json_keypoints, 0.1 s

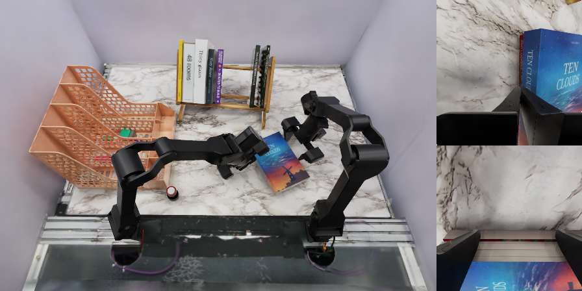R 295 -265 28, -8 17 -98, -90 -44 0, 82. L 239 -96 45, 32 -45 -83, 36 -75 55, 0. Camera -169 17 853, 50 0 -87, 1 -100 1
{"right": {"points": [304.8, -286.1, 146.2, 340.8, -242.7, 28.6, 248.8, -287.6, 28.4]}, "left": {"points": [200.9, -41.6, 145.1, 242.8, -103.5, 50.6, 235.6, -88.4, 39.6]}}

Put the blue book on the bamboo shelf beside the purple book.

{"right": {"points": [305.1, -287.0, 150.0, 340.2, -243.6, 32.1, 248.3, -288.5, 32.6]}, "left": {"points": [205.6, -49.4, 139.0, 247.6, -111.3, 44.6, 240.4, -96.2, 33.7]}}
